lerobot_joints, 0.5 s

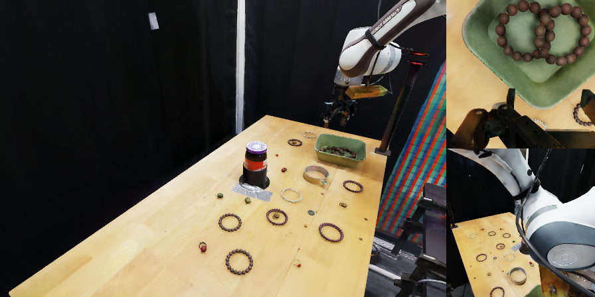R joints -22 23 -4 -118 6 143 3, 537 -270 108, 3 -1 -100, 57 82 1, 75. Camera 357 658 484, 55 -67 -50, -78 -63 -1
{"j1.pos": -22.3, "j2.pos": 22.6, "j3.pos": -4.4, "j4.pos": -117.8, "j5.pos": 5.8, "j6.pos": 142.8, "j7.pos": 2.8, "grip.pos": 85}

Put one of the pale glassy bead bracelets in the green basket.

{"j1.pos": -23.8, "j2.pos": 38.0, "j3.pos": -4.4, "j4.pos": -95.1, "j5.pos": 5.6, "j6.pos": 133.8, "j7.pos": 2.6, "grip.pos": 91}
